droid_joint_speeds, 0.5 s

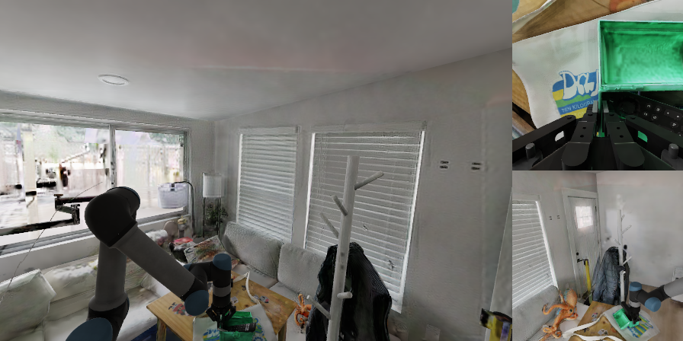R joints -210 -84 131 -137 -90 -78, 425 -94 64, 1 0 -100, 74 -67 1, 3. Camera -89 -733 814, 73 68 -11, 69 -73 5

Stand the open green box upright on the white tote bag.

[0.00, 0.00, -0.01, 0.01, 0.00, 0.00, 0.50]
